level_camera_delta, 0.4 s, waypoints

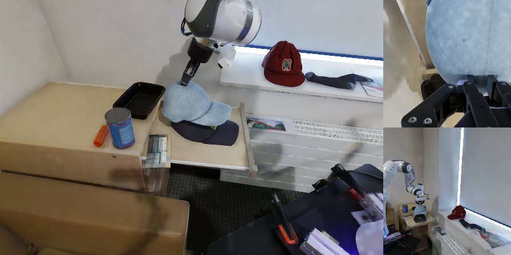R -6 351 636, -34 94 11, -28 1 -96, 17. Camera 438, 4 66 75, 100 -6 0

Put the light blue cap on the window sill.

R517433507500506500483
